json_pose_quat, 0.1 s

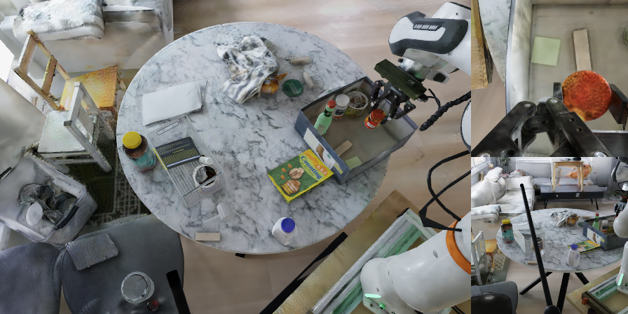R 348 -321 174, -5 37 -93, 98 -15 -11, 48. Camera 220 382 971, 35 -29 -89, -64 -76 0
{"arm": {"position": [0.348, -0.321, 0.174], "rotation": [0.160, -0.750, -0.633, -0.105], "gripper": 0.048}}

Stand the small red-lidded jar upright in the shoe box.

{"arm": {"position": [0.353, -0.335, 0.094], "rotation": [0.169, -0.742, -0.642, -0.096], "gripper": 0.009}}
